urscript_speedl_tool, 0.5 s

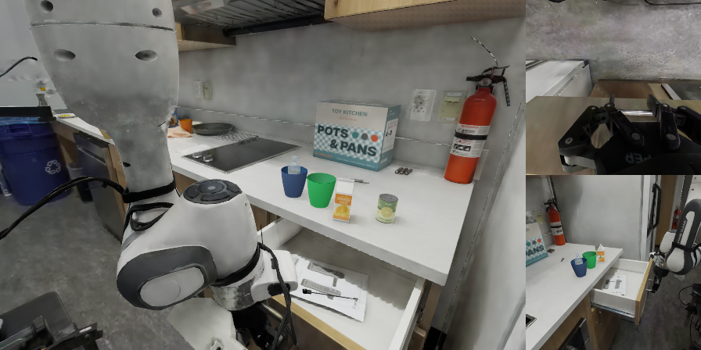R -6 471 327, 17 98 9, -75 6 66, 58. Camera 537, 0 37 93, 100 0 0

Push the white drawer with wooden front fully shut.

speedl(in_tool([-0.142, 0.003, 0.035, 0.05, -0.18, 0.01]), a=5)
rq_move(87)
